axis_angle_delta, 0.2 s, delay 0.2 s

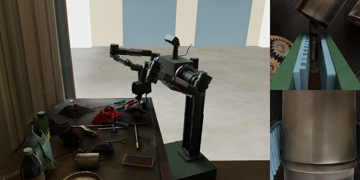R 253 -42 35, 8 41 -91, 98 -18 1, 52. L 316 48 109, 9 -19 -98, -93 -38 -2, 8. Camera 947 1676 818, -32 -88 -34, -94 34 0

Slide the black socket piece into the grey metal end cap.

right position: 0.0 0.0 0.0; gripper: 3.0
left position: -4.8 2.6 -7.4; rotation: 0.70 0.44 0.57 0.9; gripper: 0.0
